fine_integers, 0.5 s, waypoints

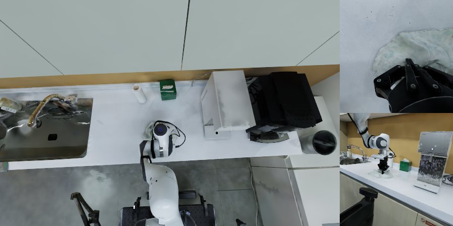R 611 11 24, 0 -2 -100, -4 100 -2, 0. Camera 452 -28 1140, 30 -1 -95, -3 -100 0
61082,1071,2435,662,-31404,256,4

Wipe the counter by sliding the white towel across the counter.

60146,1810,2950,292,-31381,72,45
